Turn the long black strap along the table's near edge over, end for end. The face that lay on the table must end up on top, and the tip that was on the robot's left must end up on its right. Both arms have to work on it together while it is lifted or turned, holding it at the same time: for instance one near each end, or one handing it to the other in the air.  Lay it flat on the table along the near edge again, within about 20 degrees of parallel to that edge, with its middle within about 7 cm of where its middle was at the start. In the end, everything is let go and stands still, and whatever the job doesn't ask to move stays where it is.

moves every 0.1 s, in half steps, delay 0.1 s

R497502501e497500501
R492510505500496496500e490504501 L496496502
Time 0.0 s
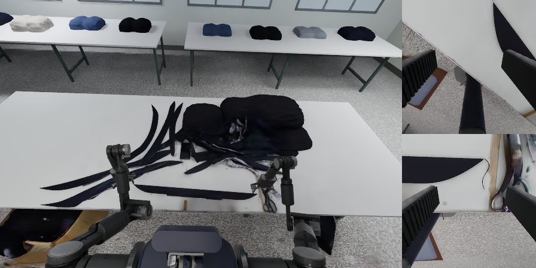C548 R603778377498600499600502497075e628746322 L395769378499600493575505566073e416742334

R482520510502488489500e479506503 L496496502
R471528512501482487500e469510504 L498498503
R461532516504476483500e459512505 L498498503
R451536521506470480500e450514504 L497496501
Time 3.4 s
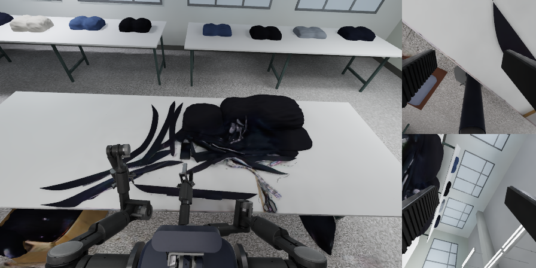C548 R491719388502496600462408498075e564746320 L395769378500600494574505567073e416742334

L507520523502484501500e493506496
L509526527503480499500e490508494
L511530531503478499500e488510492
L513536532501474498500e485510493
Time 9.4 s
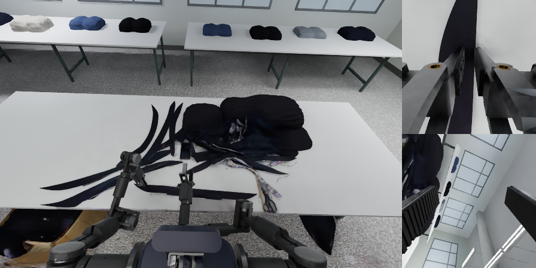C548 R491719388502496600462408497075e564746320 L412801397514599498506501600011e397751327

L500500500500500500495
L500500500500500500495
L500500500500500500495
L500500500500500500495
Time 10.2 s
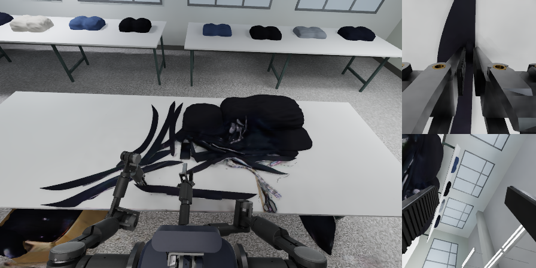C548 R491719388502496600462408497075e564746320 L412801397514599498506501600008e397751327

L502472501
L502446501
L505420508502498497500
L508406510502498494500
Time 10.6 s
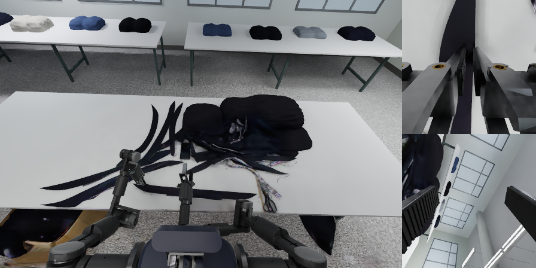C548 R491719388502496600462408497075e564746320 L412794396513599497505503600008e398749330

L534402514503496492500
L555406514503494492500
L574412514502496489500e533456538
L581418514502496489500e531456534
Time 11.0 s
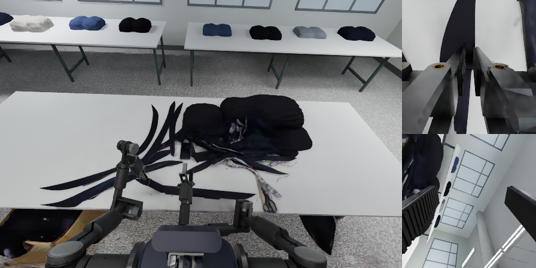C548 R491719388502496600462408497075e564746320 L420775398519598498501502600008e403740337

L578420515502496489500
L579420518502496489500
L584420518502498489500
L584422518502496489500e524448530
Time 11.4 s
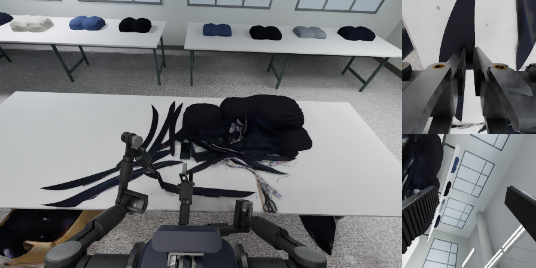C548 R491719388502496600462408497075e564746320 L436759401526596500498501600008e411731344

L585424519502496489500e515448529
L581428521503498492500
L584430521501496491500
L590430522501496491500
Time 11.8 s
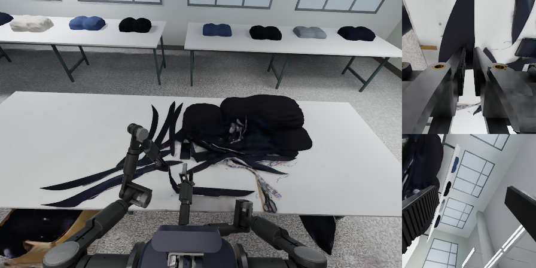C548 R491719388502496600462408497075e564746320 L452746405533594501494501600008e416722349

L591432521501498491500e509440523
L591432518501498491500e499440523
L577438516503498492500
L582438512503500492500
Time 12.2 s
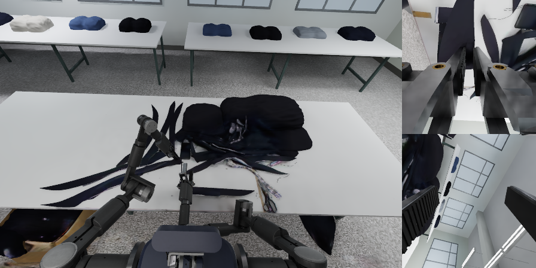C548 R491719388502496600462408497075e564746320 L473730410540591502491502600008e422708353

L580444509501500491500
L577446506501500491500e501444513
L568452505502500494500e490446515
L553460510502500497500
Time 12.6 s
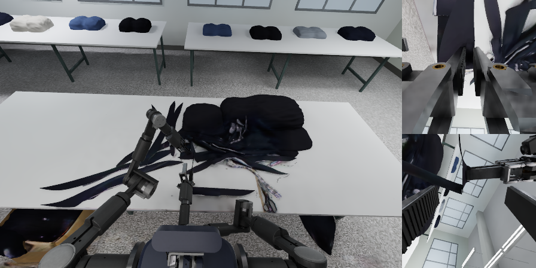C548 R491719388502496600462408497075e564746320 L491719411547588503491502600008e426697355

L550466508
L551468502500500496500
L529480500e491476506
L507492500e481488507
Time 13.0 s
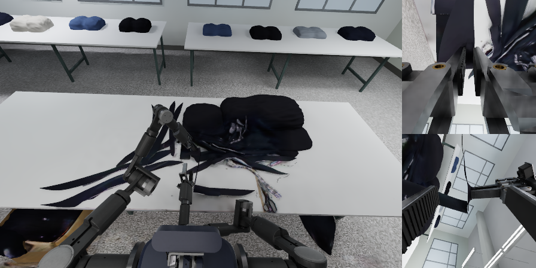C548 R491719388502496600462408497075e564746320 L501712412550587503491502600008e428689355

L491502506
hold
hold
hold
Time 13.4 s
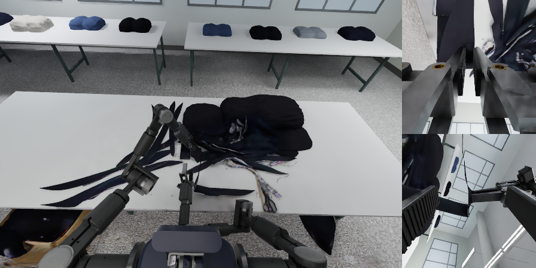C548 R491719388502496600462408497075e564746320 L502712412550587503491502600008e427688356

hold
hold
R501504510500500500495
R502506523502500501495
R504506527502502501491
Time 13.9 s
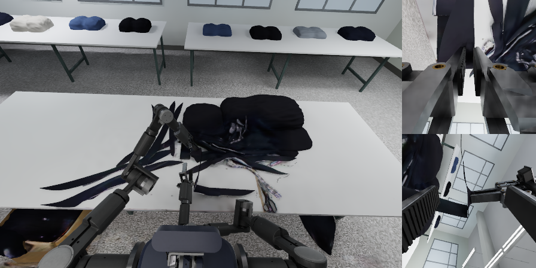C548 R490719389502496600463407497072e564746320 L502712412550587503491502600008e427688356

R508508529500502500491
R506506528500500500491
R506506528500500500491
R505506525500500500491
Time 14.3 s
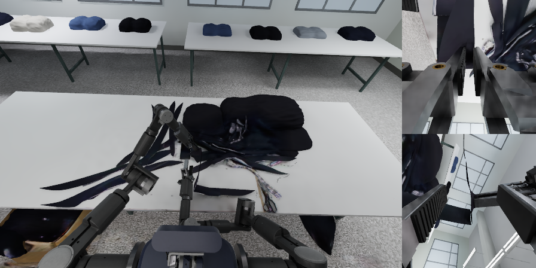C548 R491720395502496600463407497059e566745322 L502712412550587503491502600008e427688356

R505504518501502498491e506488516
R504500517501502498491e505486518
R500494519500500500491
R501498520500500500491
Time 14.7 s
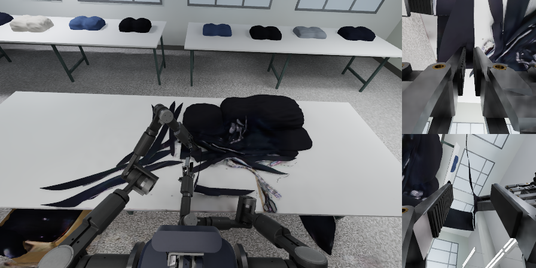C548 R492721399503495600463407497046e567744324 L502712412550587503491502600008e427688356

R503498518500500500491
R502500516500500500493
R501500513
R501500513
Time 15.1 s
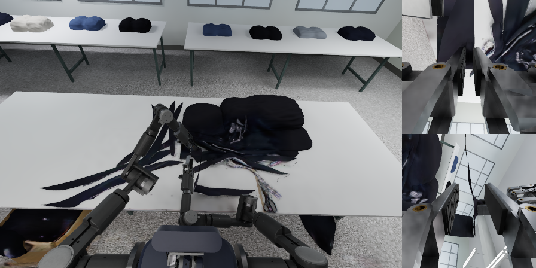C548 R492720402503496600463407497032e568743326 L502712412550587503491502600008e427688356

R501498513
R502498511e503488514
R502500508e503488514
R500498507
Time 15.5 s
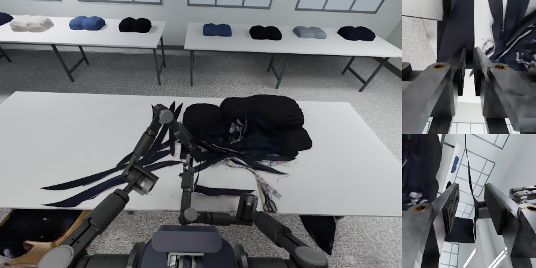C548 R492720405503496600463407497031e568741327 L502712412550587503491502600008e427688356

R500498507
R500500507
R500500507
R501500506
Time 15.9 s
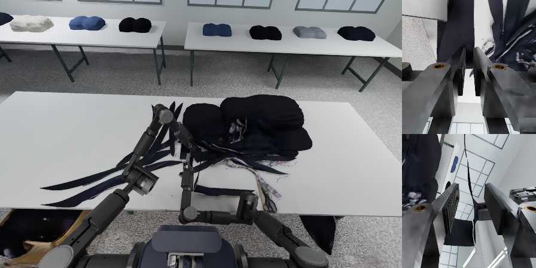C548 R492720406503496600463407497031e568741328 L502712412550587503491502600008e427688356

R501500506
R501500506
R501500506
hold
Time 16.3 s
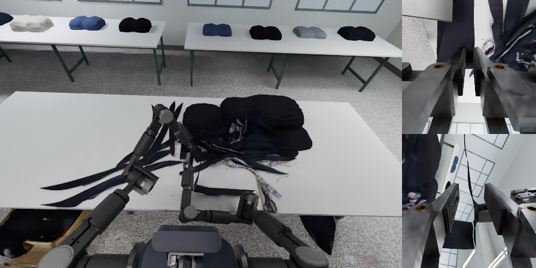C548 R492720407503496600463407497031e568740329 L502712412550587503491502600008e427688356

R501500503500500500495e502490511
R501500506500500500495e502488511
R501496506501500498491
R501500506500500500491
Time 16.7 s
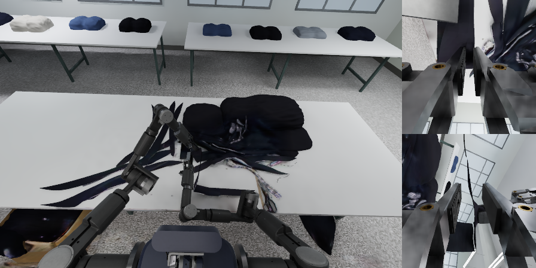C548 R492720408503496600463407497025e569739330 L502712412550587503491502600008e427688356

R501500506500500500491
R501500506500500500491
R501500503500500500493
R500500500500500500494
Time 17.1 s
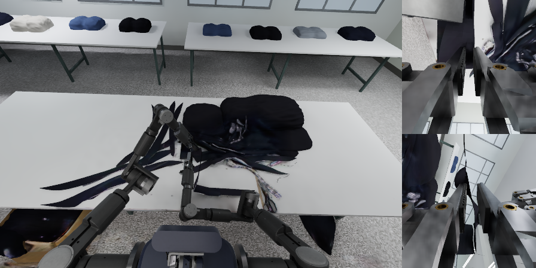C548 R492720409503496600463407497011e569739330 L502712412550587503491502600008e427688356

R500500500500500500495
R502500501500500500495
R500500500500500500495
R500500500500500500495
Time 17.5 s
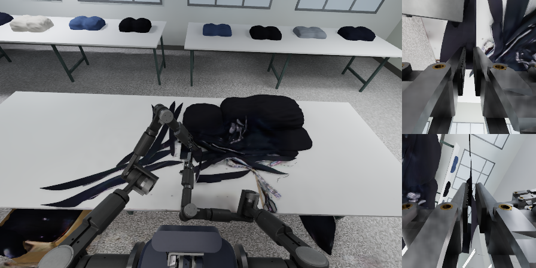C548 R492720409503496600463407497008e569739330 L502712412550587503491501600008e427688356

R500500500500500500505
hold
hold
L500500500500500500517
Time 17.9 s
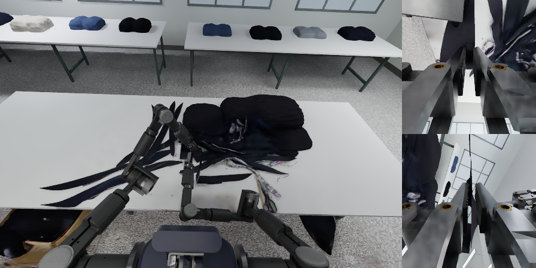C548 R492720409503496600462407497008e569739330 L502712412550587503491501600008e427688356

L500500500500500500517
L500500500500500500514
L500500500500500500505
hold
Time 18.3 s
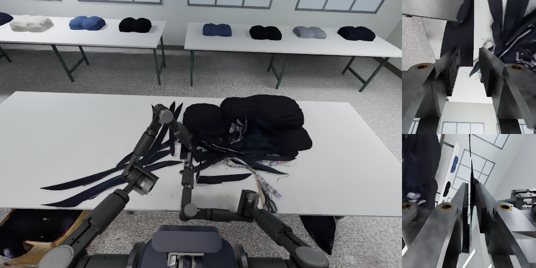C548 R492720409503496600463407497008e569738330 L502712412550587503491501600023e427688356

hold
hold
L482464498501500487520
L464428496501500472520
L451422499504500467525
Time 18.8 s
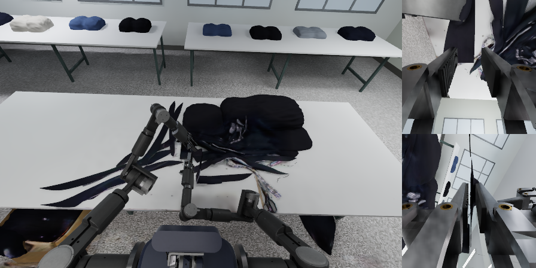C548 R492720409503496600463407497008e569738330 L500707412555583503492501600034e424689356

L445428500504498467515e427528510
L442430498502498468518e422526507
L429436500503498469512
L430438498503500469515
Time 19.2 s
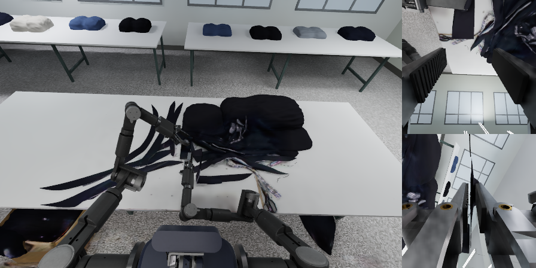C548 R492720409503496600463407497008e569738330 L489690411574567505492501600057e411695358

L428440497502500468510
L425442495502498468511
L421444494503498469507e440534490
L453472499502498482505e458520495
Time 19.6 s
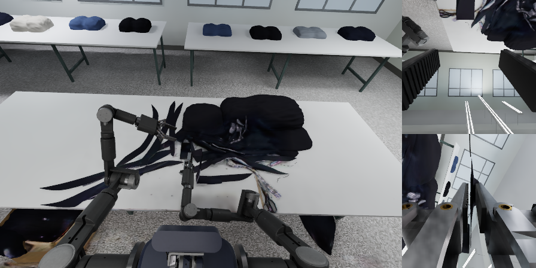C548 R492720409503496600463407497008e569738330 L475677409588547505493502600070e402701357

L482498503
hold
hold
hold
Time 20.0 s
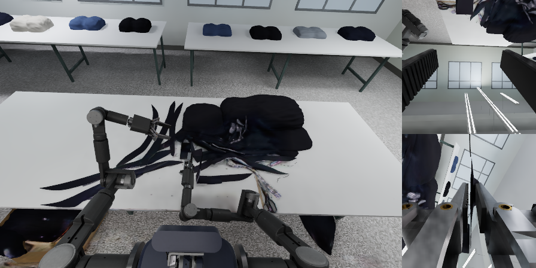C548 R492720409503496600463407497008e569738330 L470675409590543507492501600071e397703356

R499464497500500504500
R498426496500500507500
R498400496501500510500
R499392494500500512500
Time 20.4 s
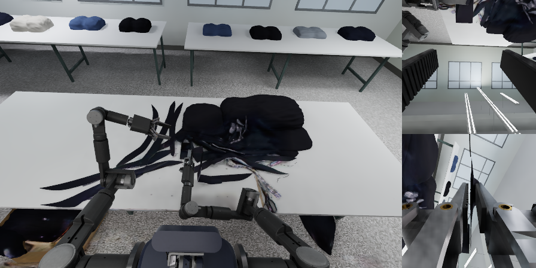C548 R493711409503496600465406498008e567735332 L470675409590543507492502600071e397703356

R497388493500500512500
R496386495500500512500e473430535
R496384495501498513500e473418538
R497376493504498512500
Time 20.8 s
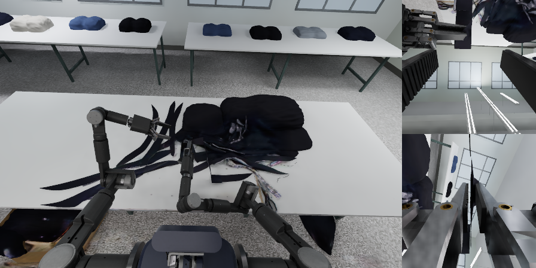C548 R492689408504498600473404499008e561724338 L470675409590543507492502600071e397703356

R497382493501500513500
R497386493500500512500e470410524
R498384492500500512500e486382534
R500376493502500511500
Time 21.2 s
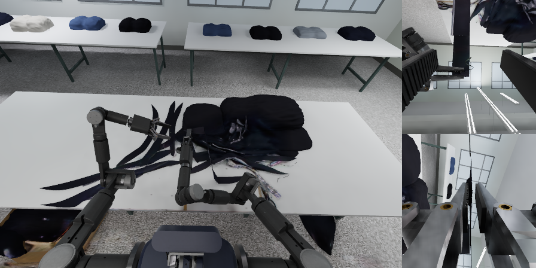C548 R492665407503499600481402500008e555707343 L470675409590543507492502600071e397703356

R500376493502500511500
R500380493502500511500e500370514
R500386493502500508500e501380506
R503390492502502508500
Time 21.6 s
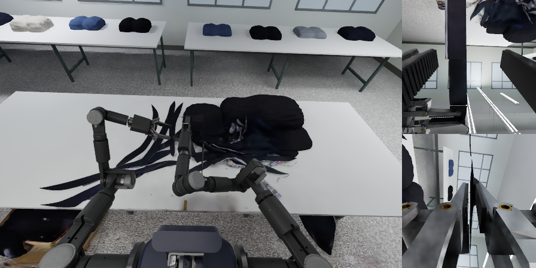C548 R491642406503500600489401500008e554682346 L470675409590543507492502600071e397703356

R504400493501502510500
R503414495502500508500
R502424494503500507500
R502436494500500507500e508432488
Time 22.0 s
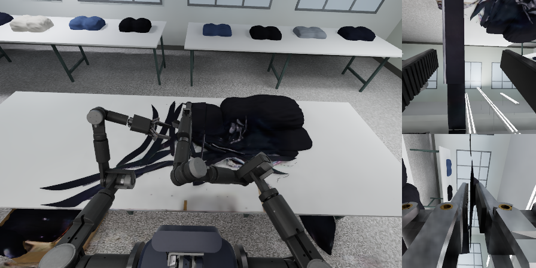C548 R492623405504500600495400500008e553665345 L470675409590543507492502600071e397703356

R500444496e509436489
R502450497501500503500
R504472498
R501492498e504486498
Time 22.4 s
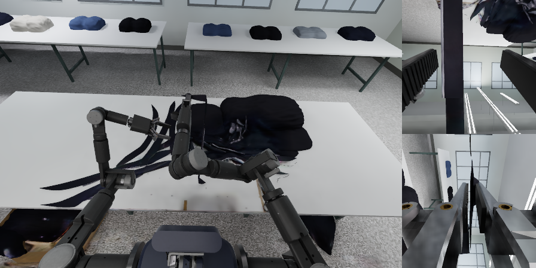C548 R492613404503500600499400500008e553655343 L470675409590543507492502600071e397703356

Re506490499
hold
hold
hold
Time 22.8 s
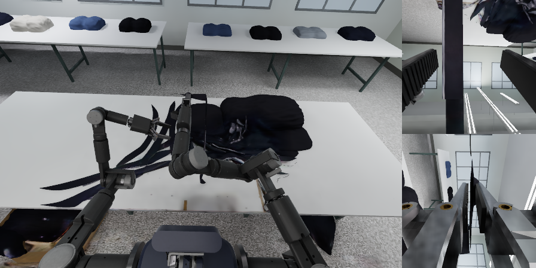C548 R491612404503500600499400500008e554653343 L470675409590543507492502600071e397703356

hold
hold
L504512505e499508497
L517546514500504496500e501534491
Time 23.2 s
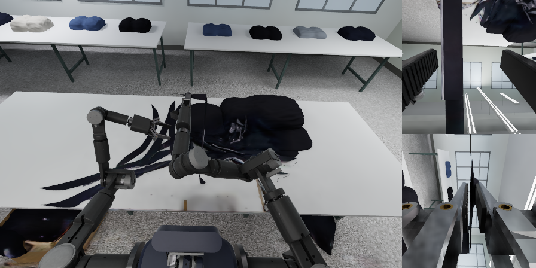C548 R491612404503500600499400500008e554653343 L470675409590543507492502600071e397703356

L533594519499508490500e501568479
L544640521497508486500e501598465
L550678518495508485500e504616450
L555710511495506485500e503628436
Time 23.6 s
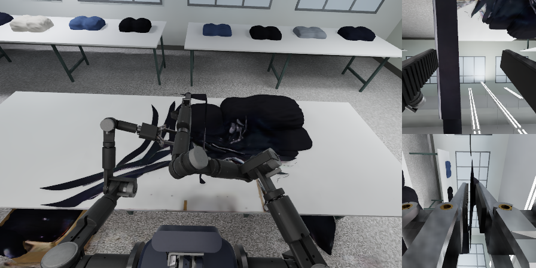C548 R491612404503500600499400500008e554653343 L478696414594535503497499600071e397719350

L554730497495502485500e502630418
L553742477494498484500e502630404
L546736461494494487500e502618397
L538726448493492493500e503600400
